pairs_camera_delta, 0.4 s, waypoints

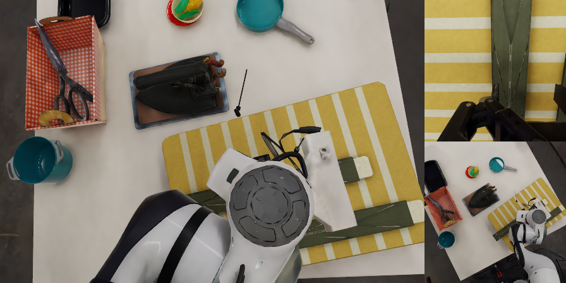R 111 103 626, 18 14 97, 22 96 -18, 70. Camera 784, -18 -16 -97

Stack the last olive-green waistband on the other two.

position x=+56 y=+65 z=-35 rotation rx=-1.1 ry=-0.4 rz=+0.3 grip=-1
